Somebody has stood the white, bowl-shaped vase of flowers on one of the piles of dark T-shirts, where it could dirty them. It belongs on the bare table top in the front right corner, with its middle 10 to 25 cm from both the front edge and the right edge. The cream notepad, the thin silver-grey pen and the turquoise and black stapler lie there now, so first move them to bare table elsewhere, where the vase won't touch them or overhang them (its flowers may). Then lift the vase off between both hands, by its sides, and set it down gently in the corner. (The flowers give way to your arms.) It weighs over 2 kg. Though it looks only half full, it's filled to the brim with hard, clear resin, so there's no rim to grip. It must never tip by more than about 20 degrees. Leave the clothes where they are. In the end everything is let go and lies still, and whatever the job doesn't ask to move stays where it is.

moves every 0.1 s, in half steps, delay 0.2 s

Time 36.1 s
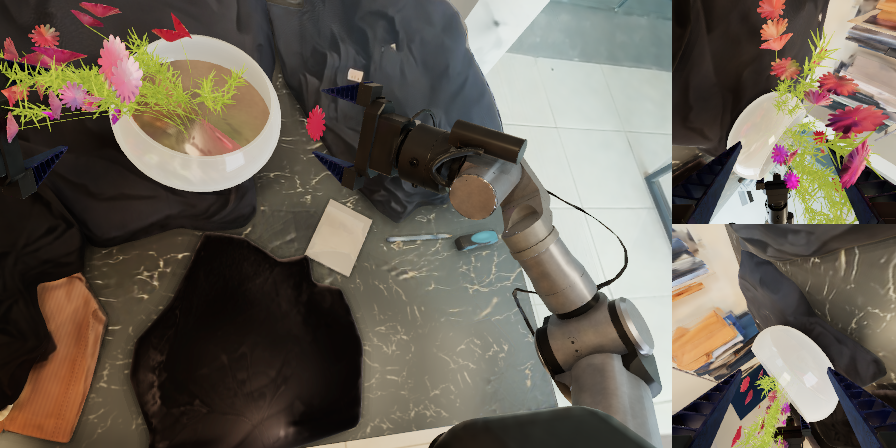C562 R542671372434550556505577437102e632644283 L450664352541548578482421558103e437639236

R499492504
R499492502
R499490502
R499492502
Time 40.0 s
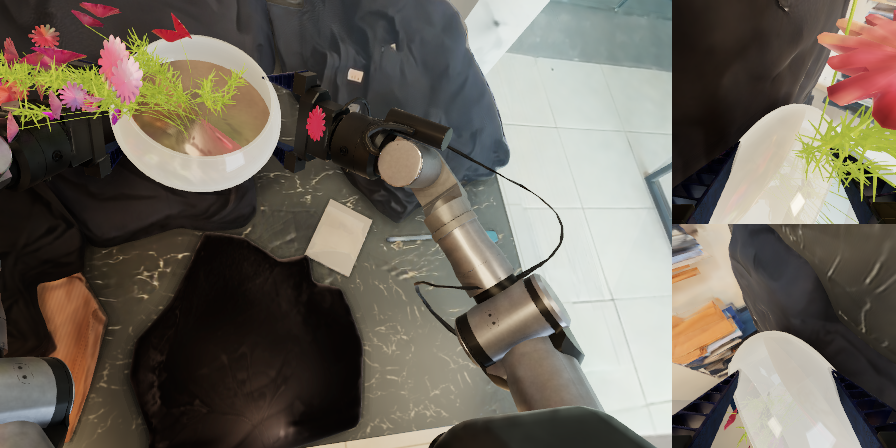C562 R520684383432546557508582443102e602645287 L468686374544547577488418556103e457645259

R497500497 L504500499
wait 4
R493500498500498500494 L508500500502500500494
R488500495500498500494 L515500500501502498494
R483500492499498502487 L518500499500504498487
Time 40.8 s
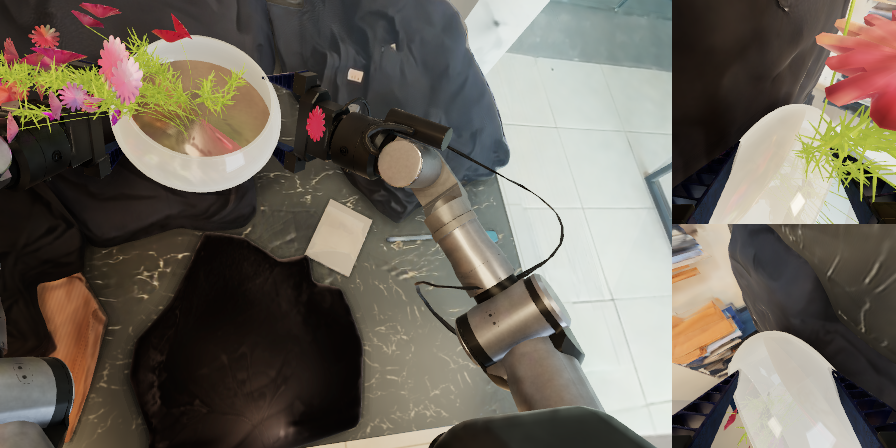C562 R520684383432546557509582444101e602645287 L468686374543546577487418556101e457645259

R479500491499496502488 L520502499500504498488
R481500489499496502491 L520502499500504498491
R482498488497496503494 L525502500499504496495
R482492488499496502495 L523498500500504498495
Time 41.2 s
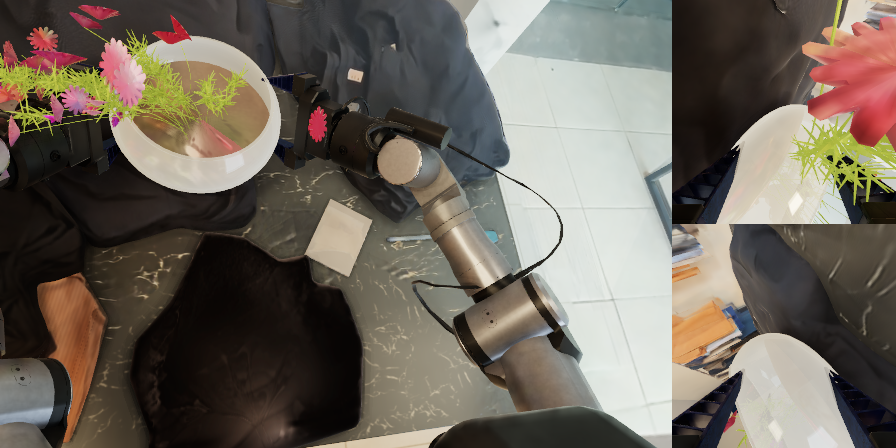C562 R520685384432546557509582444093e601645288 L468685373543547577488418556092e456645259

R482488488499496502495 L523492500501504498495
R482478488499496502506 L523482500501504498505
R481470489 L523474502
R479472491 L521476503
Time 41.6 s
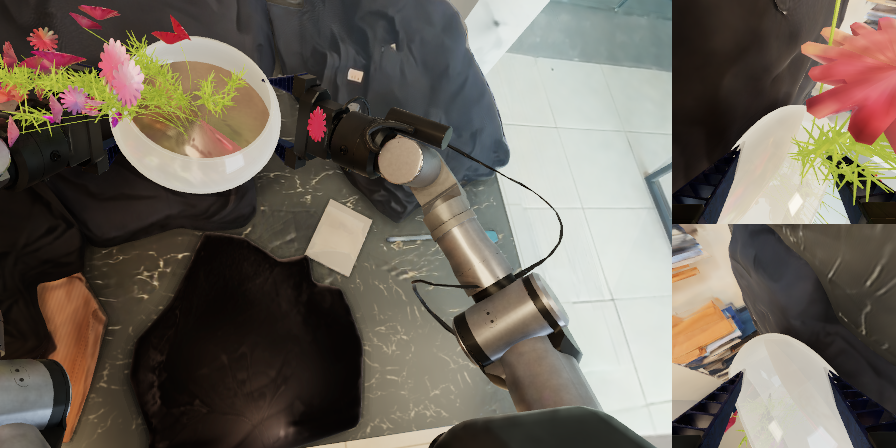C562 R520684383432547556509581443091e602645288 L468685373543547577488419557092e456645258

R478474493 L522478505
R478476493 L520480507503504495500
R478476493 L520480507503504495500
R478476495 L522480507503502495500
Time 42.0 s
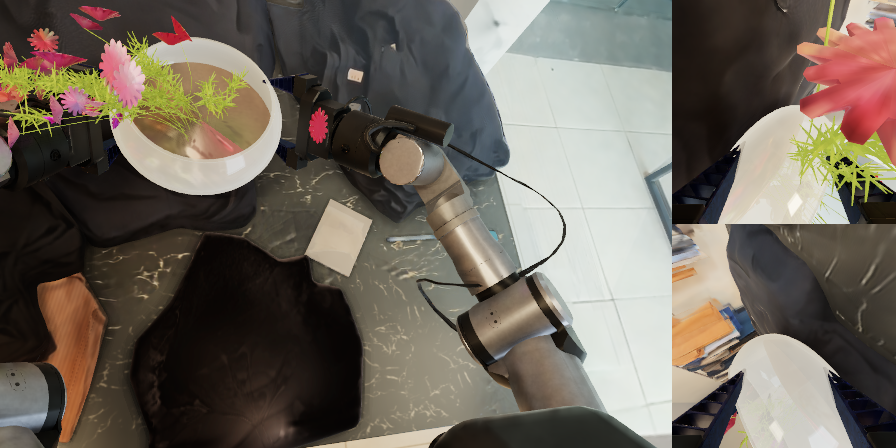C562 R521684383432548556510581442091e602644288 L468685373543548576489419558091e455645258

R480476495 L522480507503502495500
R480476495 L522480507505504497500
R478476495 L523480509505504497500
R478476495 L523480509505502495500
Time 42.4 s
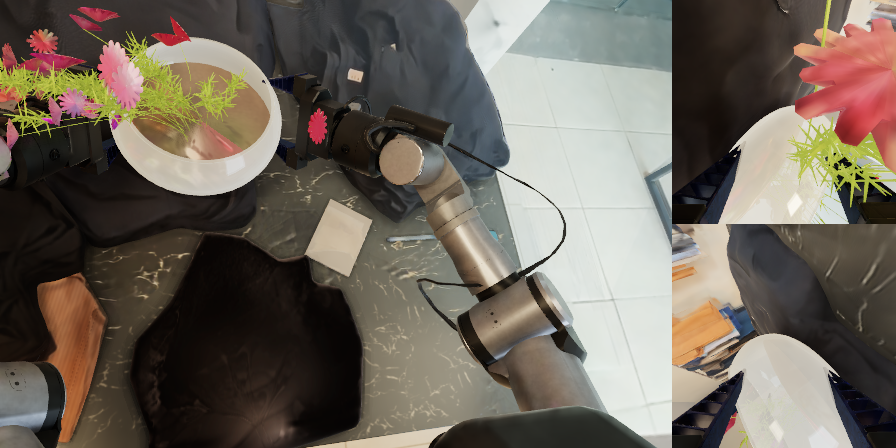C562 R521684383432548556510581442091e603644288 L468685372543548576489419558090e455645258

R478476495 L522480507505502495500
R478476495 L522480507503502495500
R478476495 L523480509503504495500
R478476495 L523478509505504495500
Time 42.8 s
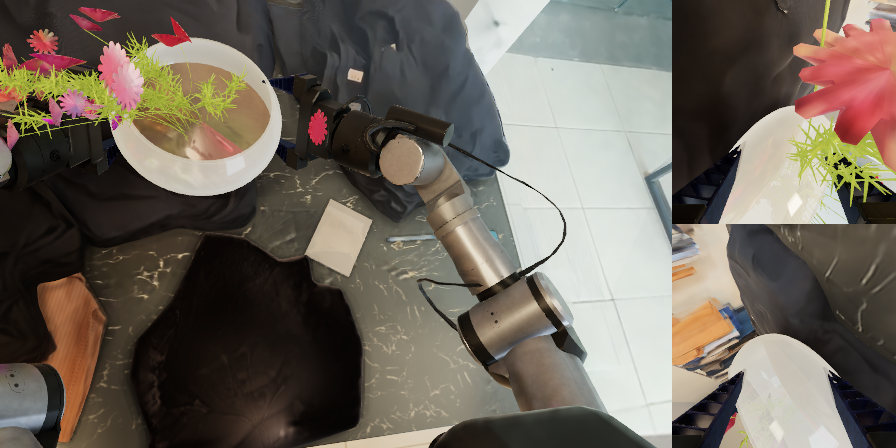C562 R521684383432548556510581442091e603644288 L468685372543548576489419558089e455645258

R478476495 L523478509505502495500
R478476495 L523480509505502495500
R478476495 L523480509505502495500
R478476495 L523478509503504495500
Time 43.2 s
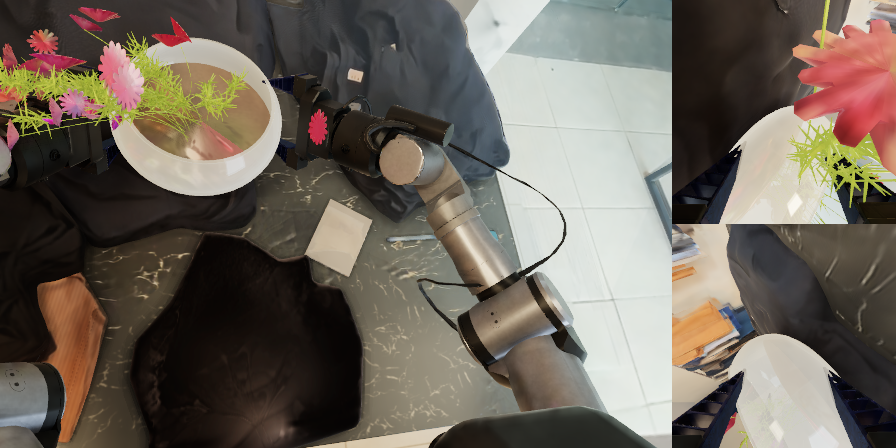C562 R521684383432548556510581442091e603644288 L468685372543548576489419558089e455645258

R478472495501498506505 L523474509503504495506
R478468495 L523472509505502495500
R480460495503498505500 L524464506505502495500
R480454495503498505500 L525456508505502497500
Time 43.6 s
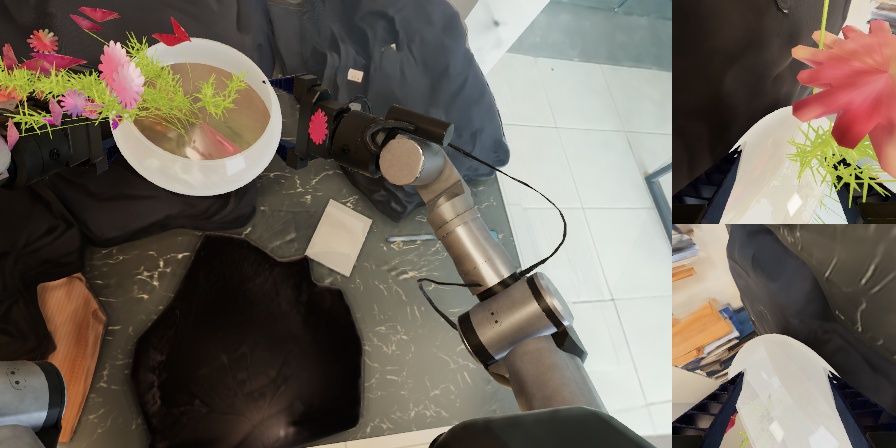C562 R521684383432548556510581442090e603644288 L468685372543549576489419558089e455645258

R484448494503496505500 L529450507507504496500
R490448492503496505500 L534450506507504496500
R484456494503498505500 L529458507505502497500
R478466495504498507500 L523468509505504497500
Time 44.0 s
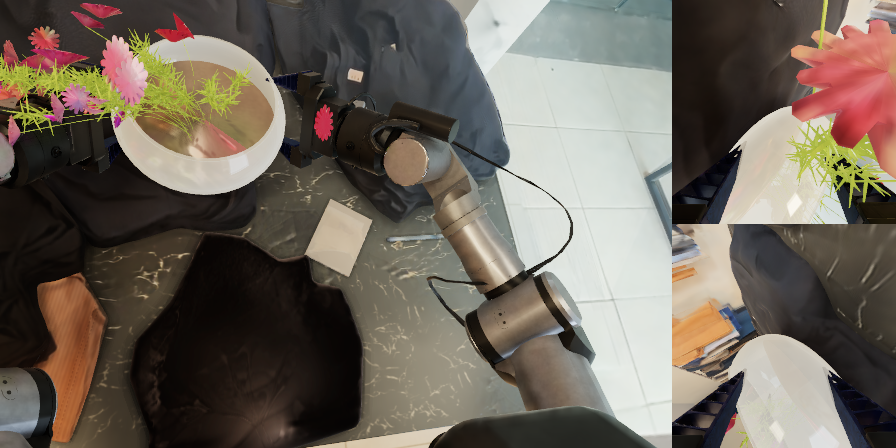C562 R522680382433549555511581442090e606644288 L470681372543549576489420558088e453645256

R476470494504496507500 L521474509507504494500
R476470496504498507500 L521472509507502494500
R477468498502498508500 L521470511507502494500
R477466498502498508500 L523468510507502494500
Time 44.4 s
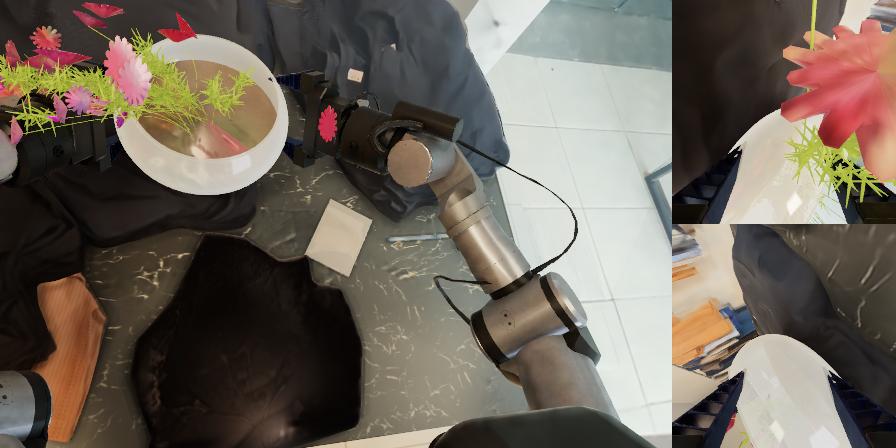C562 R523680382433549556511581442089e607644288 L470681371543549576490420558088e453645256

R477466498502498508500 L523468510504502493500
R477466498504498507500 L521468511506502492500
R477464498504498507500 L521468511507502494500
R477464498504498507500 L521468511507502494500
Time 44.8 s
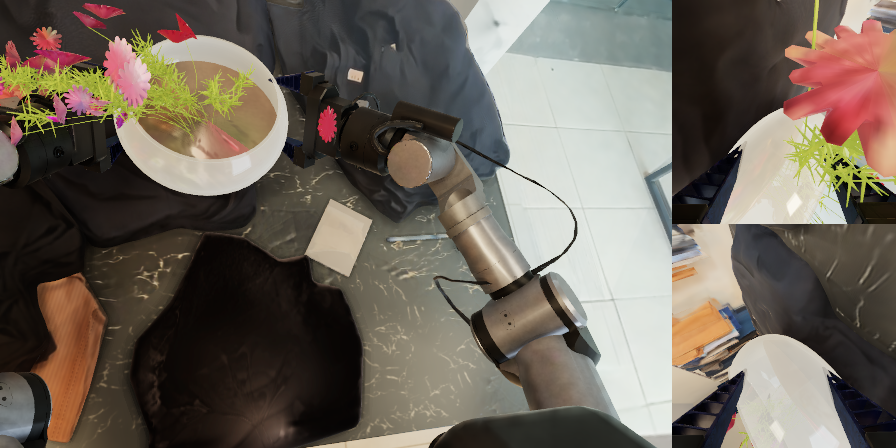C562 R523680381433549555511581442089e607644288 L470681371543550575490420559087e453645255

R477466498502498508500 L523468510507502494500
R477468498502498508500 L523468510507502494500
R477466498502498508500 L521468511507502494500
R500500500500500500500 L500500500500500500500
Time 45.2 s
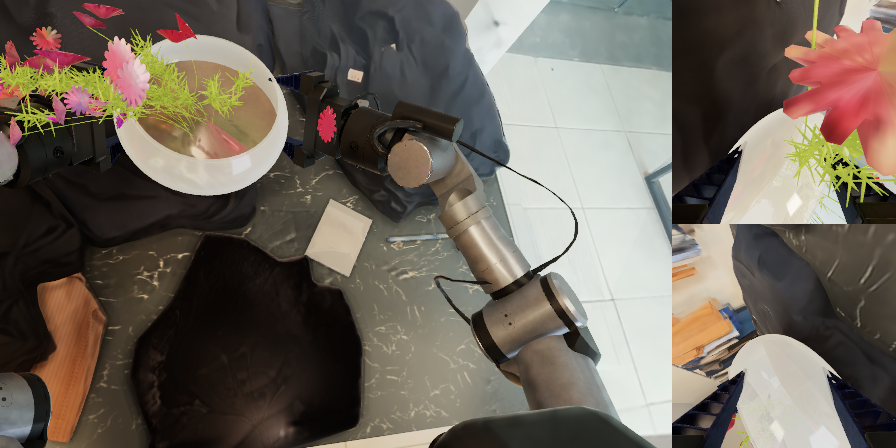C562 R523680381433549555511581442089e607644288 L470681371543549576490420558087e453646255

hold
R496492501 L503492503
R494476508 L501478510505498497500
R494476508 L501476510505498497500
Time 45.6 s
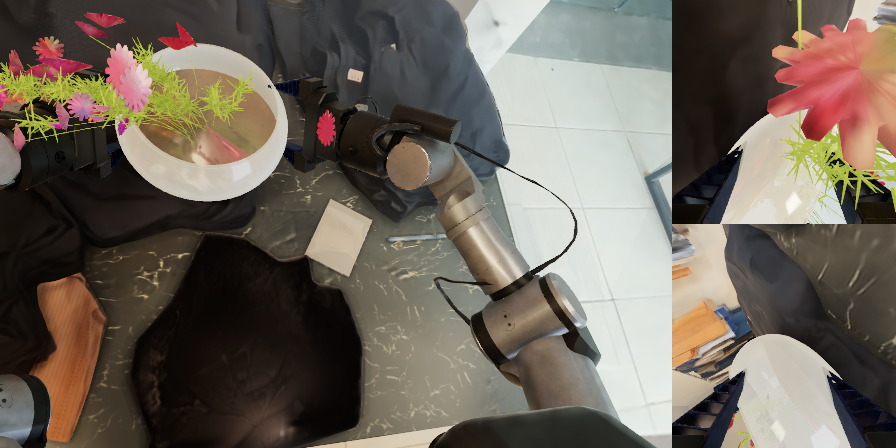C562 R523683380433551554513580441088e608644288 L470684370543552574491421560087e453646255

R494476508 L501476510505498497500
R493478506 L502480510
R495482503 L504484507
R497486503 L505488505
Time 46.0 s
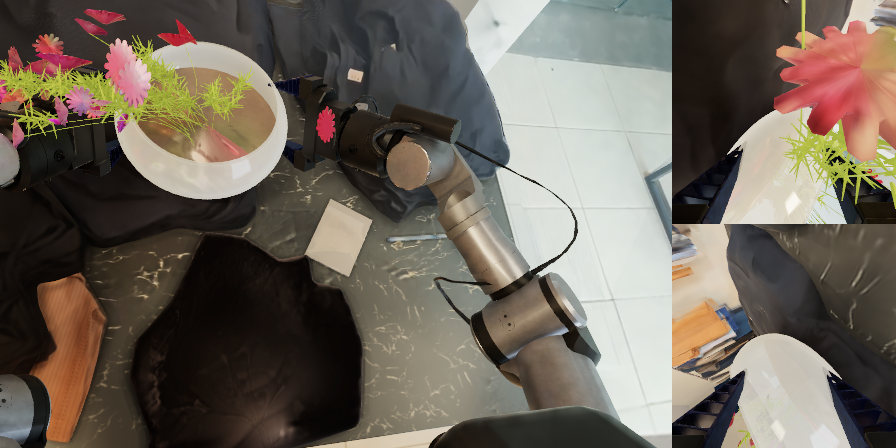C562 R523682381433550555513580442088e607644288 L470683371543550575490420559087e452646255

R494488501 L505490503
R494488501 L505492503
R491484498503500505500 L509486502505500497500
R488480495504500507500 L515482500507500494500
R492476486502500508500 L523480494505502495500
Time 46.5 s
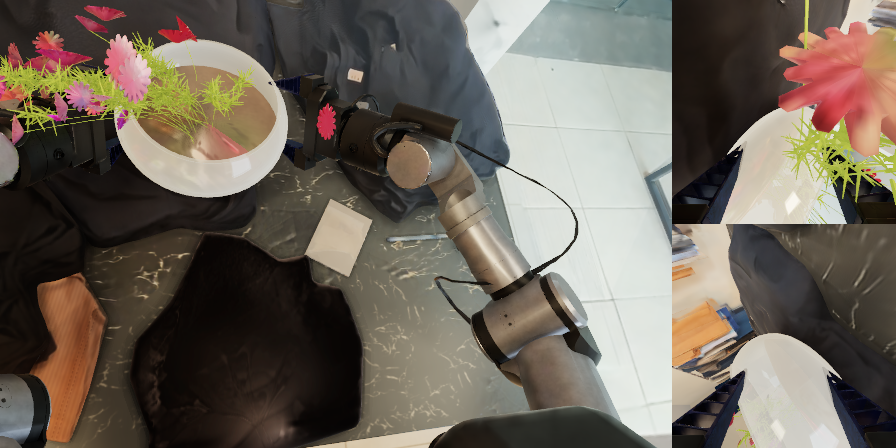C562 R523681381433549556512581442088e609644288 L469682371542549576490419558087e452646254

R495472481 L530476488
R497468474 L537470484
R500468469 L543472481
R506472467500494502500 L548476479
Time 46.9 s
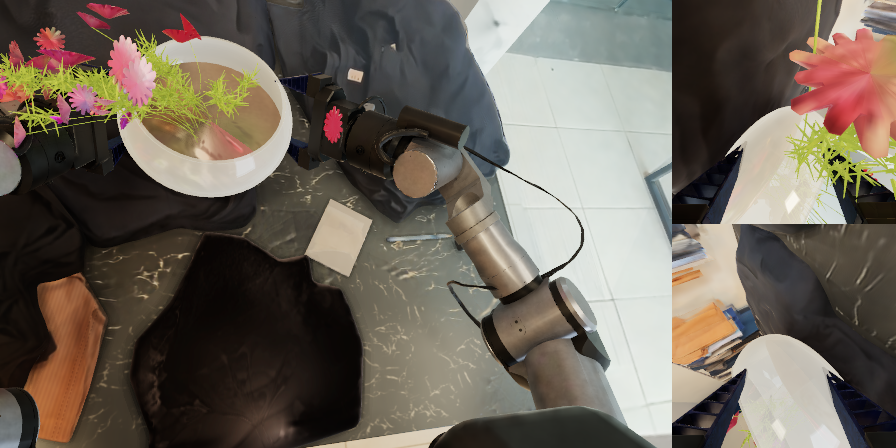C562 R526677379433547557509581443088e614645287 L471678369542547577487419557087e449647251

R507474469501494504500 L549478481
R502478477 L542482485501506498500
R497478480 L539484490501506498500
R496476485 L535486493
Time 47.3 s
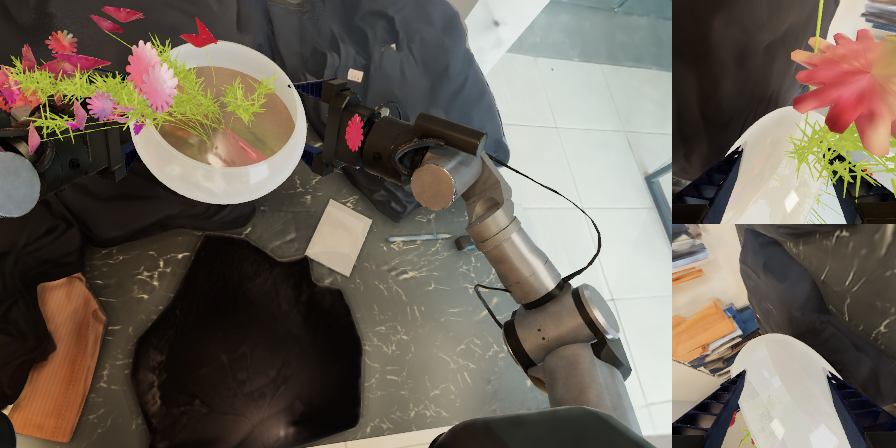C562 R531675375433548556510581443088e622645286 L477675365543548577489419557087e446647247

R497478486 L535486493
R494478485 L533488493
R493478487 L531490494
R493480487 L531490494
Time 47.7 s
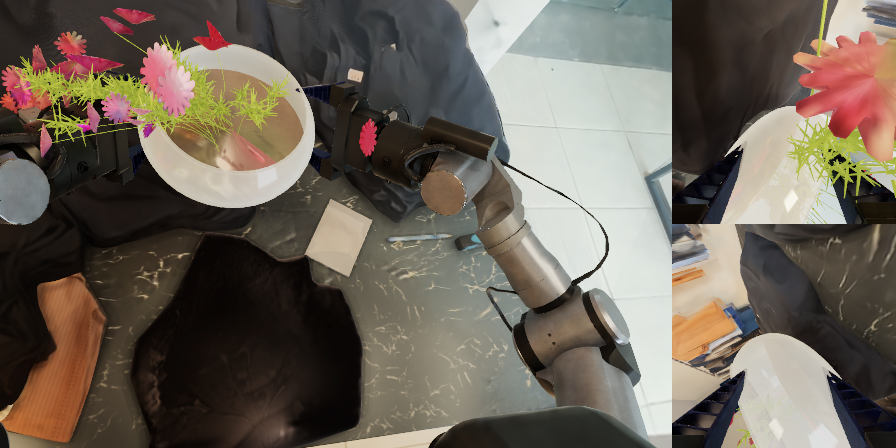C562 R534674374433548556510581443088e625645285 L479674364543548576489419557087e445647246

R493480487 L531490494
R493482487 L530492496
R487482491 L526492497
R483482492 L522492498
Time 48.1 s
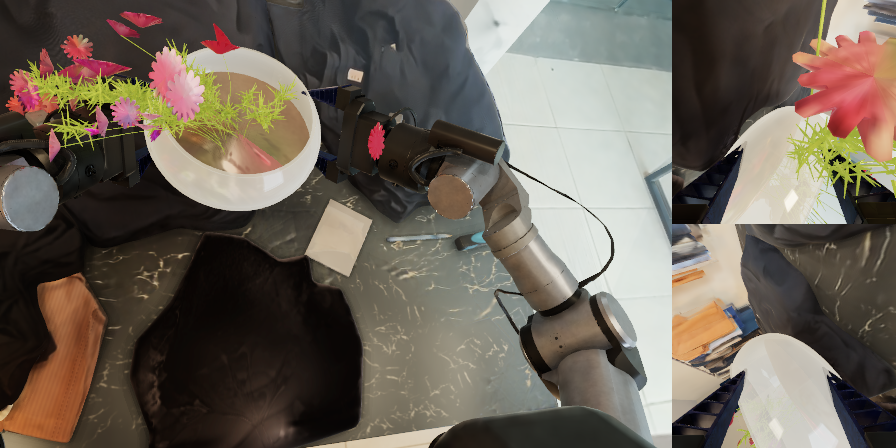C562 R536673373433548556510581443088e627645284 L482673363543548576489419557087e445647245

R482482492 L520492499
R482482492 L520492499
R482482492 L520492499
R482482492 L521492501
R482482492 L519492501
R482482492 L519492501
R482482492 L521492501
R482482492 L521492501
R482482492 L519492501
R482482492 L519492501
R482482492 L521492501
R485482491 L522492498
R489482490 L526492497
R500482485501500506500 L538490494
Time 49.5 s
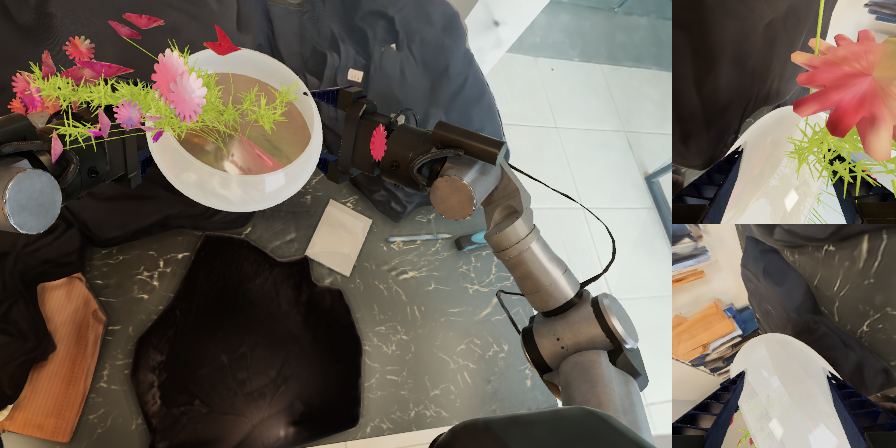C562 R536674373433548556511581443088e629646283 L482673363543548576489419557087e445647244

R510482481 L547490490503504497500
R525482477 L564490484503506497500
R537482474 L576490481503506497500
R546484472501502506500 L586490480503506497500
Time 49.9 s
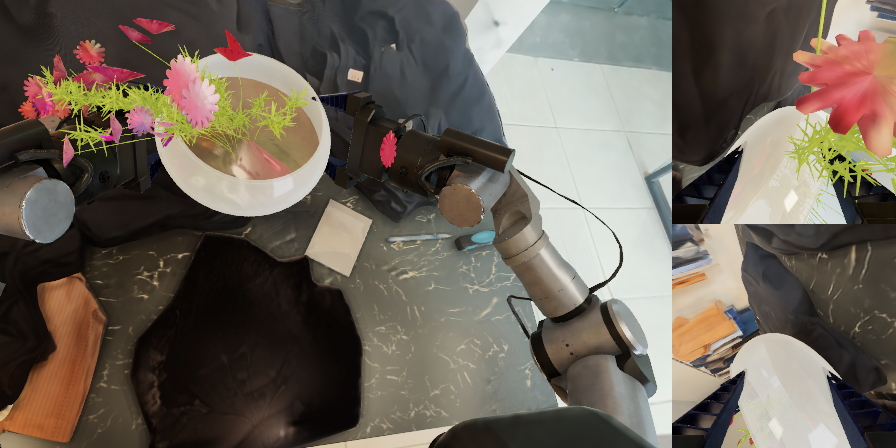C562 R542673370433548557510581443088e634646281 L487673361543548576489419558087e444648244

R548484471 L588490479503508497500
R535482476 L574488483505508497500
R538482478501502506500 L575486485505506495500
R545482474501502506500 L582488483503506495500
